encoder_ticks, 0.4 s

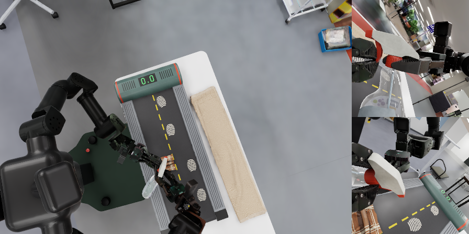R joints 72 -139 -48 -85 -94 19 67, 393 -69 225, -41 79 -46, 76 1 -65, 29. L joints -23 50 -66 -127 10 14 21, 409 -51 197, 72 -69 -10, -65 -60 -47, 0. Camera 490 21 1477, 4 12 -99, 97 -25 1
2870,461,1504,1079,983,2269,2809,29,1791,2618,1293,598,2163,2204,2292,0

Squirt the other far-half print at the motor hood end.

2856,469,1510,1064,987,2283,2794,0,1789,2611,1292,601,2151,2145,2288,0
